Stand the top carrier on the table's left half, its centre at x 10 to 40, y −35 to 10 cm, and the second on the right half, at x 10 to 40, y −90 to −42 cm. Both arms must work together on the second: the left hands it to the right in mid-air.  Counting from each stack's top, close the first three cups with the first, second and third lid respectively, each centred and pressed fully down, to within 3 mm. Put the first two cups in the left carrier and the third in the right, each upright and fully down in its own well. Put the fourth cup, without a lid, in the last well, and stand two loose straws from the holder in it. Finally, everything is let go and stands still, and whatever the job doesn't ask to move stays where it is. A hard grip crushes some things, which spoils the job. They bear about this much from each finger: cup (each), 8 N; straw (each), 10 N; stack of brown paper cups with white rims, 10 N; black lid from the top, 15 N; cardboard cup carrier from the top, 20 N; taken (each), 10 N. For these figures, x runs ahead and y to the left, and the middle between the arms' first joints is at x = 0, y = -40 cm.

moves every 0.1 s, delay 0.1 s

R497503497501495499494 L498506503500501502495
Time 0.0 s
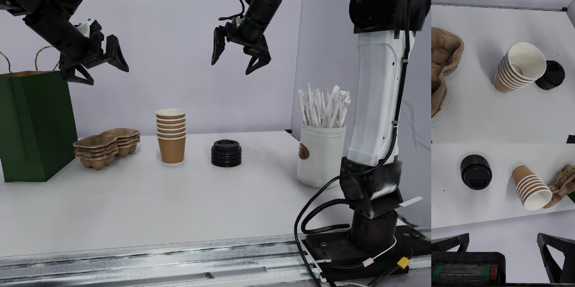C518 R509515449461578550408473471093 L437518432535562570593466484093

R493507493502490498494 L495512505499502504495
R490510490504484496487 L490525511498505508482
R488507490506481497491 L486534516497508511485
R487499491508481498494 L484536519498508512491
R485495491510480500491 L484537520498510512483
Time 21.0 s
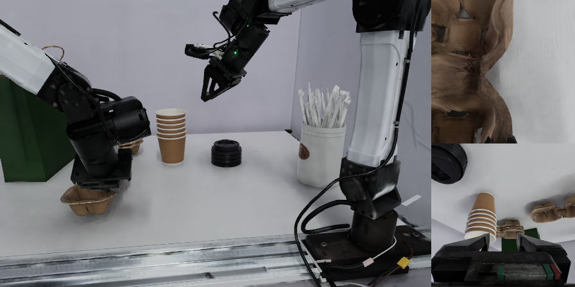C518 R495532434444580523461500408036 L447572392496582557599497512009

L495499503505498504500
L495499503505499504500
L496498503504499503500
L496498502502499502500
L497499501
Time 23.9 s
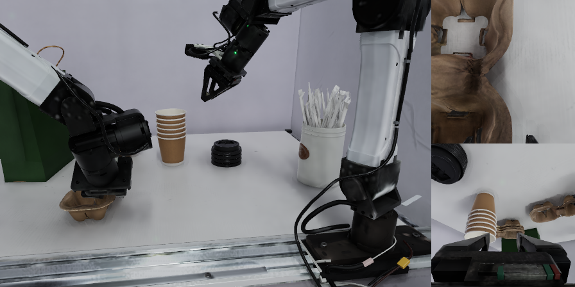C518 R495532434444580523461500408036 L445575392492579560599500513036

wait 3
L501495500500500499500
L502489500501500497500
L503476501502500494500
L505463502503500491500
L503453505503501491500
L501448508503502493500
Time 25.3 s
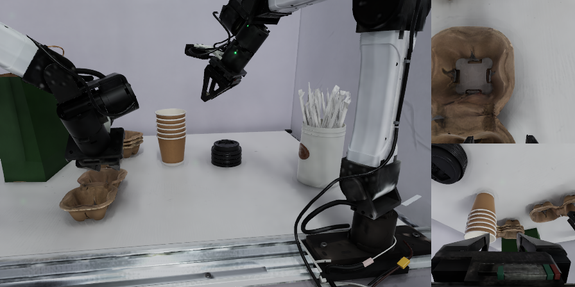C518 R495532434444580523461500408036 L441563402498578562600496508036

L491485539500517498500
L496485530501514497500
L497483531502515497500
L499481533502516497500
L495480540502517496500
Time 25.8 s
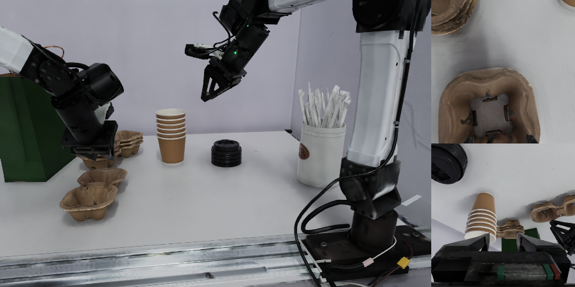C518 R495532434444580523461500408036 L435563415503580560600500495036

L496480534502513496500
L498479536503514495500
L503477538503516495500
L502476546504517495500
L502478540504513495500
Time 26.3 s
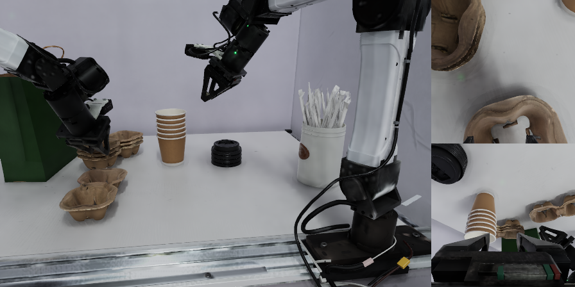C518 R495532434444580523461500408036 L428562426510582556598501481036

L501483540504514496500
L504486538503515497500
L504485542503515496500
L501485540503512496500
L504489532503510496500
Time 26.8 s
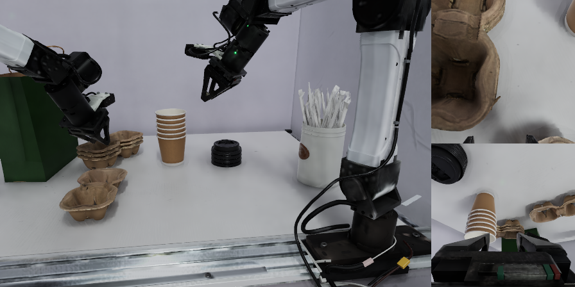C518 R495532434444580523461500408036 L424561440517582555595501469036

L510492525503509496500
L513495521502507496500
L512495520503506496500
L509492520503504496500
L508489519504503495500
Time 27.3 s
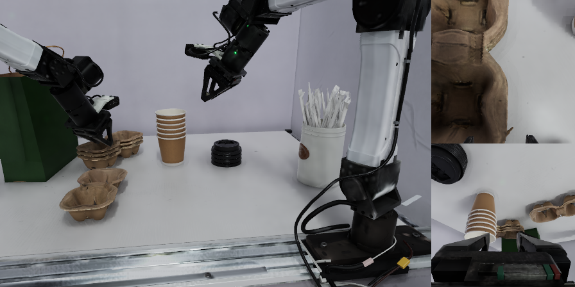C518 R495532434444580523461500408036 L424564446519583552593502462036

L508487520505503495500
L508487520504502495500
L508488521505502495500
L509486519505502494500
L508486515504502494500
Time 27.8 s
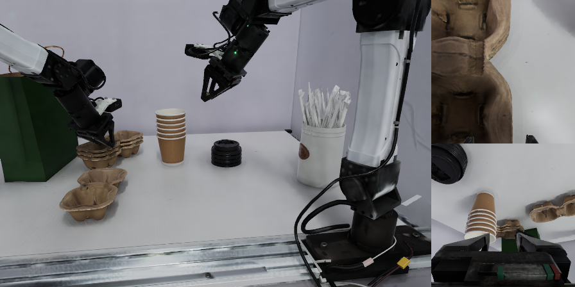C518 R495532434444580523461500408036 L424566449520583552592502461036

L508484514505502494500
L508483514505501494500
L507483514505501495500
L507483513505501495500
L506485512504501495500
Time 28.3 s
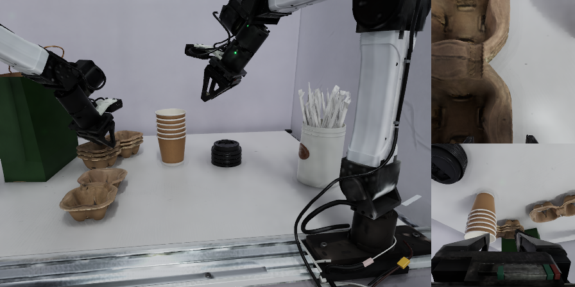C518 R495532434444580523461500408036 L425565450521583552592501460036

L505489508503501496500
L503495504
L502499500
hold
hold
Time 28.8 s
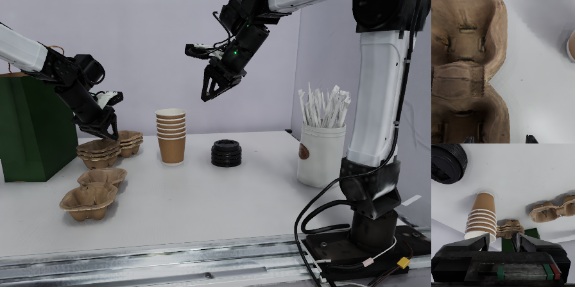C518 R495532434444580523461500408036 L426562452525580554591499459036

hold
L499507499
L499512500
L499515499
L498519498
L497521495
L496522494
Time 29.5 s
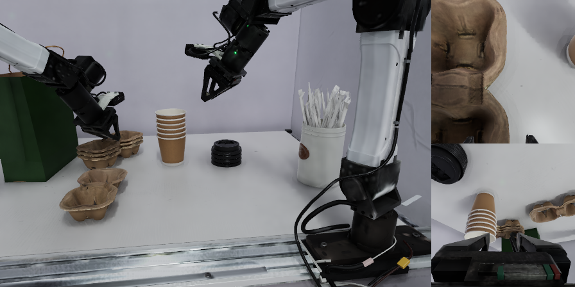C518 R495532434444580523461500408036 L427563454526579556591499459036

L496523493497500502500
L496522493497500502500
L495522493497500502500
L495519493497500502500
L495516493
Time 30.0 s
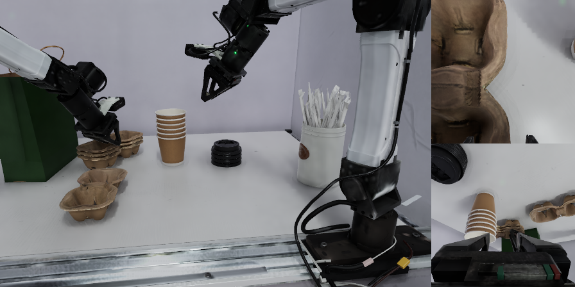C518 R495532434444580523461500408036 L427566454526579556591499459036

L495514493
L495513493
L495513492497499501500
L495514492497499502500
L496512493497499501500
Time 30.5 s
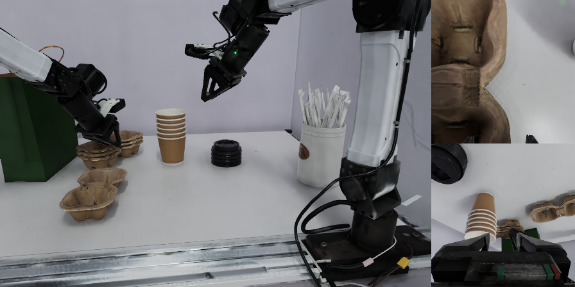C518 R495532434444580523461500408036 L427568454526579556591499459036

L497505497
L498502499
hold
hold
hold
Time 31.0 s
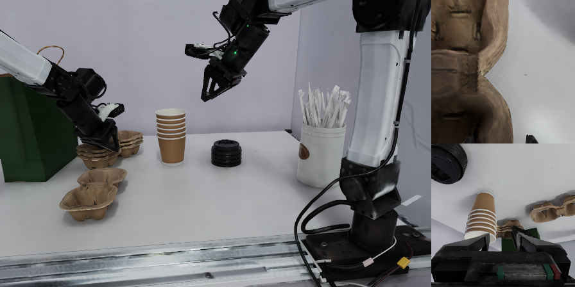C518 R495532434444580523461500408036 L426570452525580554591499459036

hold
L500499500501500500472
L500499500500500500472
L500499500500500500482
hold
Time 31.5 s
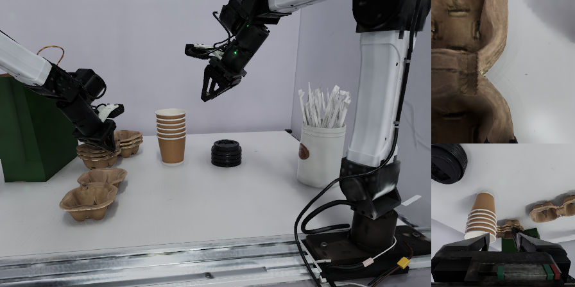C518 R495532434444580523461500408036 L426570452525580554591499459010

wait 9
L500493501501500500500
L501487501503500499500
L501474502505500498500
L502460503506500497500
L502446501506500497500
L504433500506500497500
L504437501507500497500
L508449486505499498500
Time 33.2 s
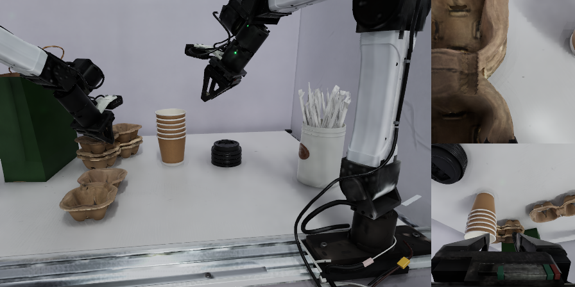C518 R495532434444580523461500408036 L426562452526579555591499459010

L510466469503498499500
L508479470
L511486462500498500500
L510490460500497500500
L509494453500495501500
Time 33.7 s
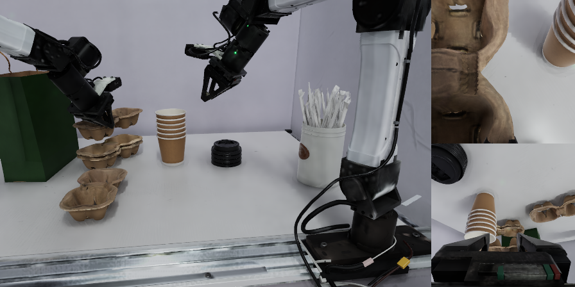C518 R495532434444580523461500408036 L429552445527577557592498460010

L506493463501496501500
R497501500 L510490465502496501500
R493502500500499500500 L510490466502494500500
R490503500500498500500 L511494459501493501500
R490503500 L508494465501495501500
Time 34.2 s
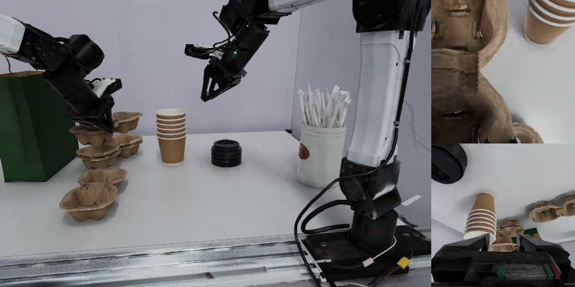C518 R495532434444580523462500408036 L434551430524579557593498463010

R484505502500497500500 L512492467502495501500
R478506503500497500500 L513493469502494501500
R472506504500496500500 L517495465501493502500
R476503505501497501500 L514496470501494502500
R477501506502497501500 L516494471501494501500
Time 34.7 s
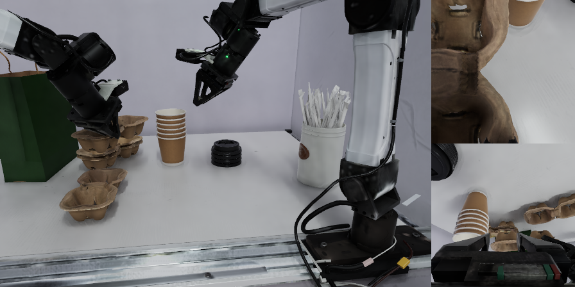C518 R489535432444581519466499406036 L442551417522580556594498465010

R476501507502497501500 L518491476502492501500
R470502506502496501500 L524490474503492501500
R475503506502497501500 L522490480503494500500
R476504505502497501500 L524496480502494501500
R476503506502498501500 L523500482501493503500
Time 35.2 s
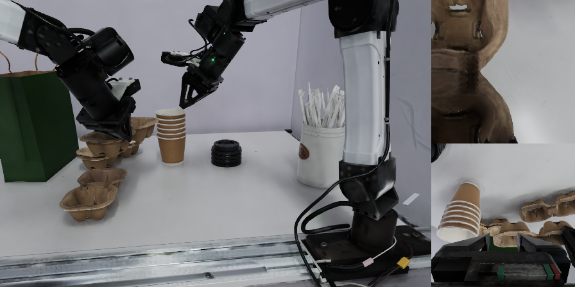C518 R481537433443581516472499404036 L452549405522580556595497468010

R472502507502497501500 L528498482502492503500
R475502506502498501500 L524498482502494503500
R478503505501498501500 L519499483502495503500
R482503505 L512499488502494503500
R482501506502499501500 L512497492503494503500
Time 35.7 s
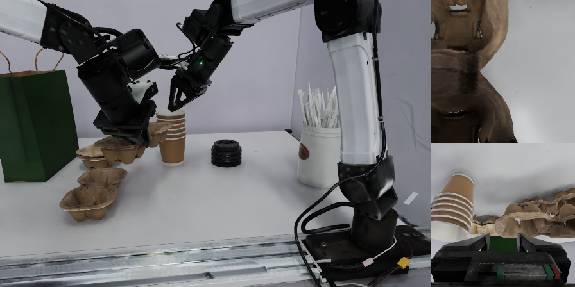C518 R474538433442581513476499403036 L463549398519581556596497472010

R483502505 L511498493503495503500
R485502505501499501500 L510499491503497503500
R487501505 L508499493503497503500
R488500505501499501500 L506498495503497503500
R488500504 L506498496503497503500
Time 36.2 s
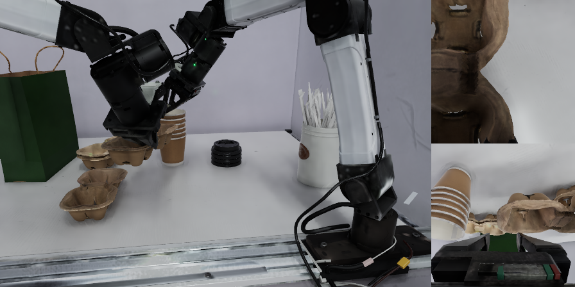C518 R471539433442580513477499403036 L468549395517581556597497476010

R487501503 L506498495503498503500
R488502503 L506498495503498503500
R490502503 L504498496503499503500
R491501504 L502499498503499503500
R493500504 L499499499503499503500
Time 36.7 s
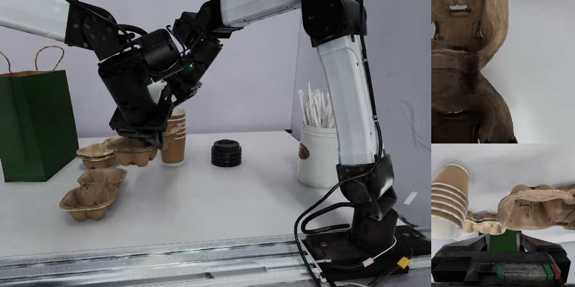C518 R469539433442580512478499402036 L471548394516581556597497477010

R493499504 L499499500504499503500
R493500504 L500498500504499503500
R493500504 L500498500504499503500
R494501503 L500499500503500502500
R497501502
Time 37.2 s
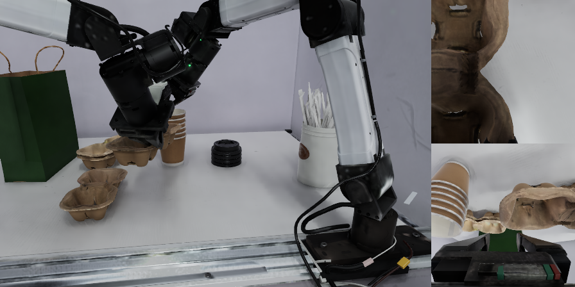C518 R468539434441580512478499402036 L471548394514581557598499478010

R499499501
R500498501
hold
hold
hold
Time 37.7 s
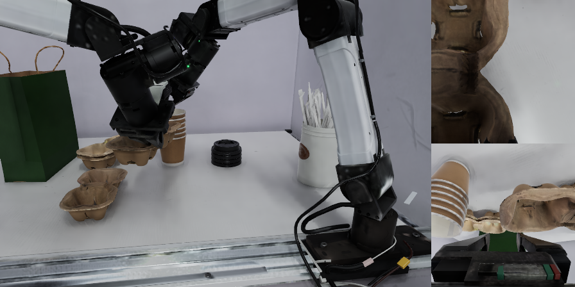C518 R467539434441580513478499402036 L471548394513580559598500478010

hold
R500503500
R500506499
R501511499
R502516498
R503520496
R503516496
R502513497
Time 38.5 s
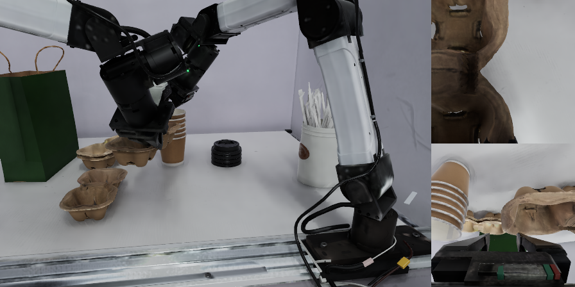C518 R466542434441579513478500402036 L470549394513580559598500478010

R502513497
R503515497 L501498500
R504517496 L501498500
R504513496 L501498500
R504510497 L501498500
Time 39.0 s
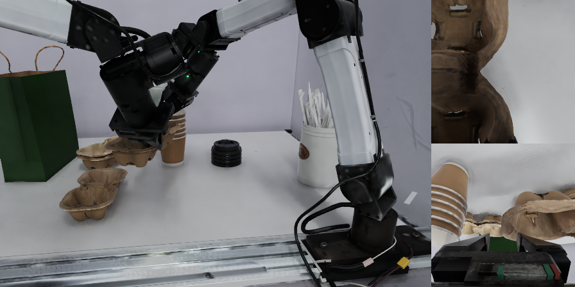C518 R466545435440579513478500402036 L470549394513580559598500478010

R503507497 L501498499
R504507497 L501498499
R504507496
R504508496
R504506496
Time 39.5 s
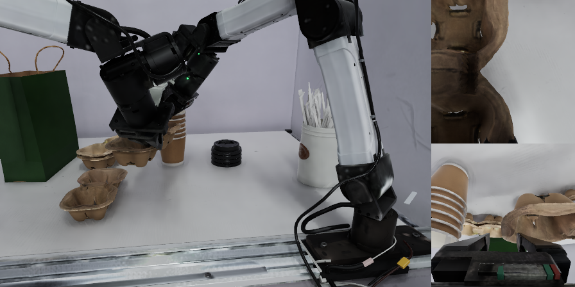C518 R466546435440579513478500402036 L470549394513580559598500478010

R503503497
R501499499
R501498499
R500496500
R500497500
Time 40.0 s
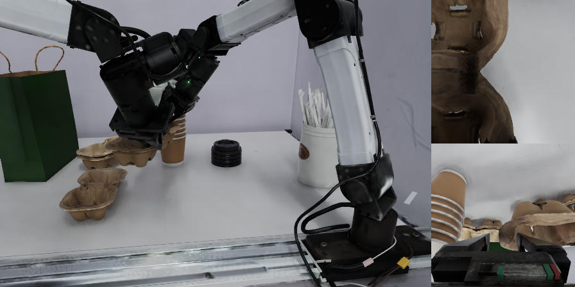C518 R467548434442580512478499402036 L470549394513580558598500478010

R500497500
R500497500
R500497500
R500497500
R500497500
R500497500
R500497500501500500471
R500498500501500500470
R500499500500500500482
R501500502
R501500502
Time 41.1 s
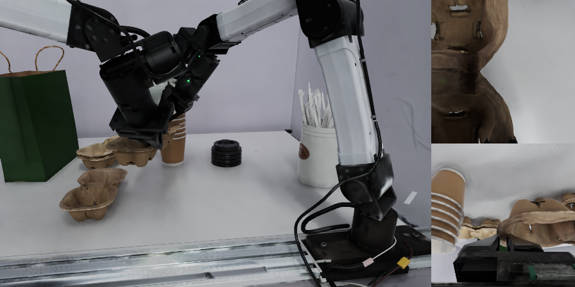C518 R467547433441580512478499402007 L470548394513580558598500478010

R501500502
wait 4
L500500500500500500527
L500500500500500500527
L500500500500500500520
hold
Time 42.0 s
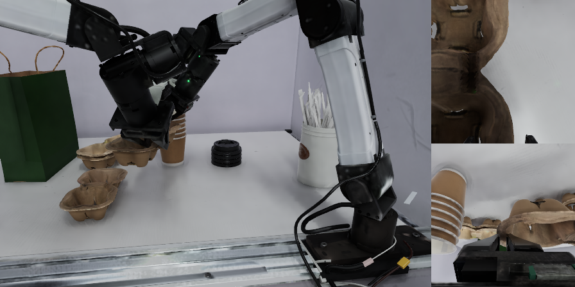C518 R467548433441580513478500402007 L470548394513580559598500478035

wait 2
L500495500501500499500
L499489499501500498500
L499476499502500495500
L498464499503500494500
L492463500504502494500
L487467501505504495500
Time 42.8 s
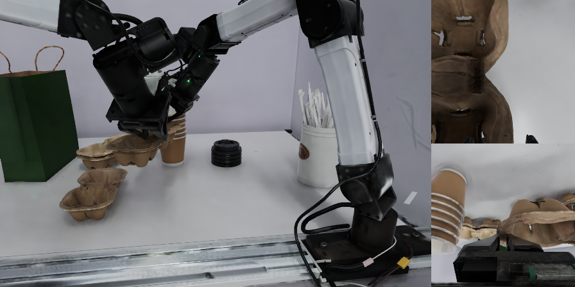C518 R467548433441580513478500402007 L470542394517578560597496478036

L474482502508508495500
L464499504510511495500
L468508506510511495500
L473504512512512492500
L478501514514514489500
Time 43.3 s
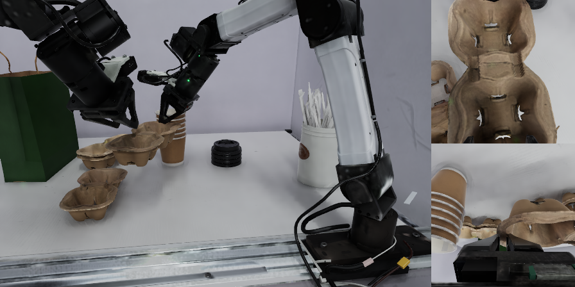C518 R467547434441580513478500402007 L456536392527572564595492469036

L480504511513514490500
R502506499500496500500 L477501511514515489500
R505511498500493500500 L479497511515517488500
R506513497500492500500 L481500509513516490500
R512524496500487500500 L479500509514516490500
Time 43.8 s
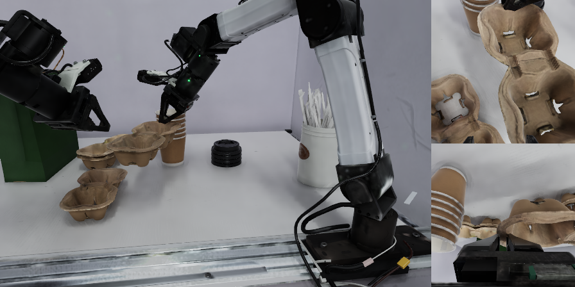C518 R467547434441580512480500402007 L441539394543560567588488454036

R516534494499482499500 L479498508515518489500
R516535493499481499500 L480502506514517491500
R514538493500480500500 L477500505515518491500
R513547490499478500500 L479497503516520490500
R512548489498480499500 L481499502514519491500
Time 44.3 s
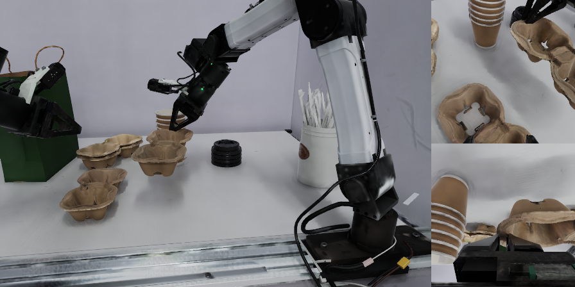C518 R473554435440580504495501400007 L427541397557545568580486442036

R508550490498484500500 L478500500515520491500
R504548491498488501500 L479498498516523490500
R502542492499491501500 L480500497515521491500
R501532494499494501500 L479499495516523491500
R500521495499495501500 L483496492517524491500
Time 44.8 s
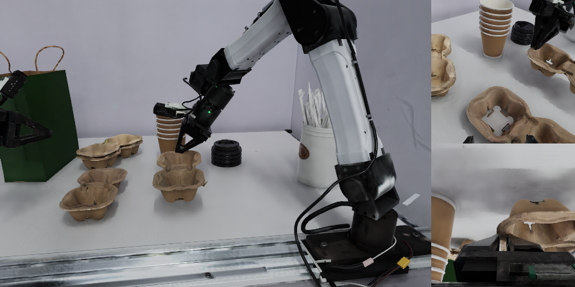C518 R476567433441580494510500400007 L411543400569530566572487431036

R500514495498497501500 L483498491516524492500
R501513494498497501500 L490499490512519494500
R502513494497498500500 L496496488512519495500
R502514493497498500500 L496496488512517495500
R503514493497498499500 L491502491509515496500
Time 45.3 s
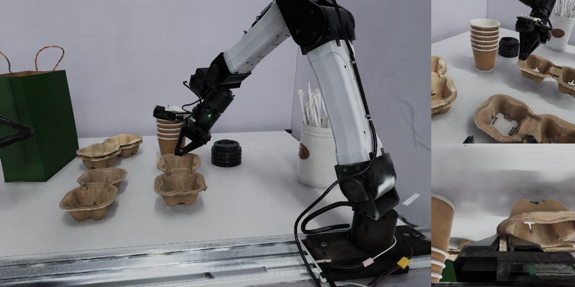C518 R475569433440579494512502401007 L403542400581516557559492419036

R502511495497499499500 L490505492507512497500
R501505497 L494503491507511497500
L495502491507510498500
L494505492505509498500
L493506492503508498500
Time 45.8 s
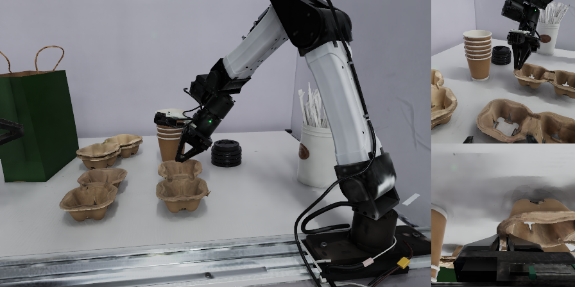C518 R476572432440580491513499401007 L399542400586508551551497414036

L493507493503508498500
L496506493502506498500
L498506494501505498500
L500505494500504499500
L500507494498503499500
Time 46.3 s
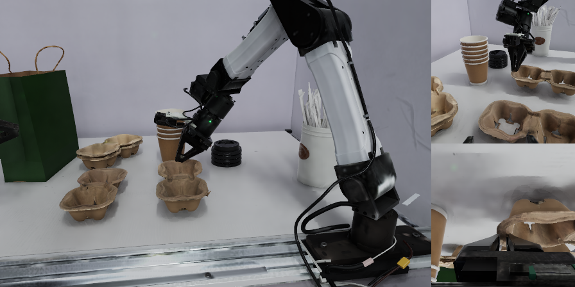C518 R476572431440580491513499401007 L397542400588505547547501412036

L500509495496502499500
L499509495496502499500
L500508496496501499500
L500507497497501499500
L500504498
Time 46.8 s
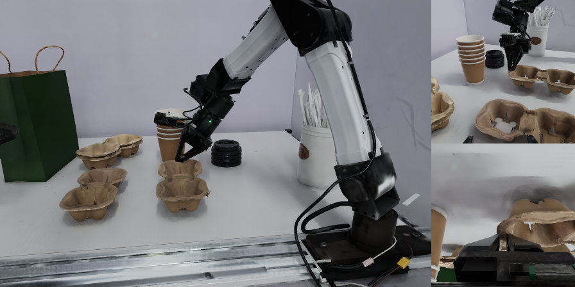C518 R476572431440580491513499401007 L397543399589505545545499411036

hold
hold
hold
hold
R500502500
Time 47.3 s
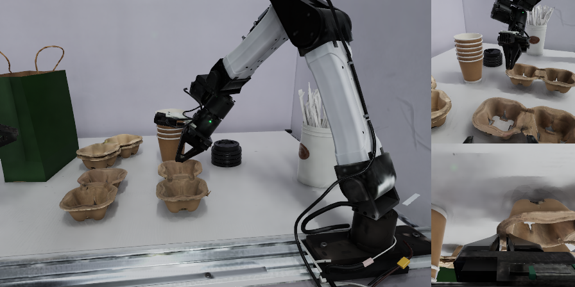C518 R476572431440580491513499401007 L397544398589505544545499411036

R500505500
R500505501
R499506502
R498508503
R499508502
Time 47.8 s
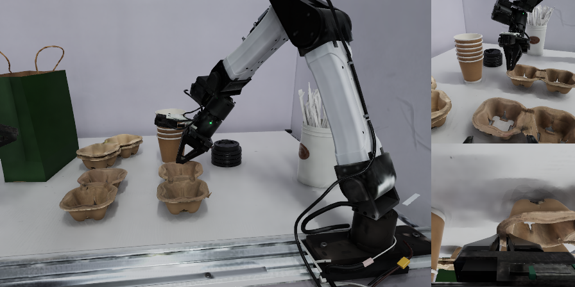C518 R476573431441580491513498401007 L397544398589505544545498411036

R499507502
R499506502
R498505503501500500528
R499505502500500500528
R499505502500500500520
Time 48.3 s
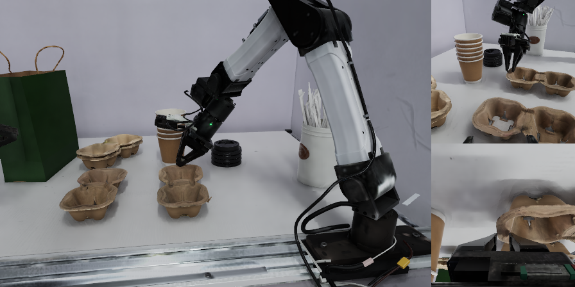C518 R476574431440580491513499401025 L397544398589505545545498411036

R499505502
R500505501
R500505500
R500503500
hold
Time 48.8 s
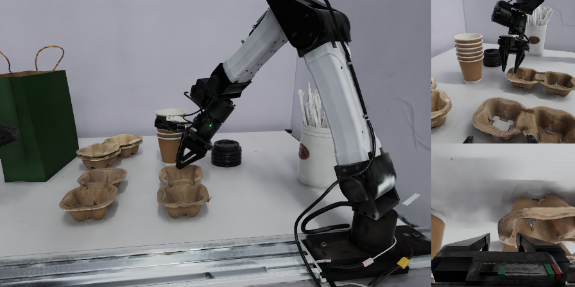C518 R476575431440580491513499401035 L397544398589505545545498411036

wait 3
R499494501501500501500
R499489502503500502500
R498476503505500503500
R497463504507500505500
R498450506507505506506
R499437509506509506506
R501440512505517507512
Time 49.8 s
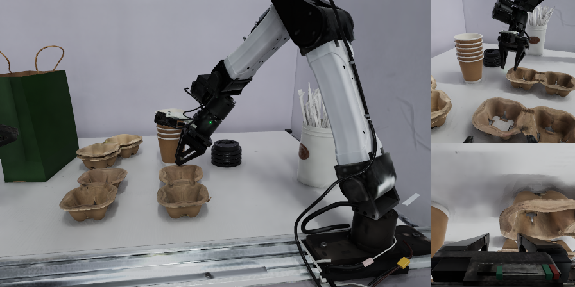C518 R475570432438578494512502401038 L397544398589505545545498411036

R504449515503522506508
R505460517503526506513
R506468519502529506508
R507470520503530506514
R506468523504531507509
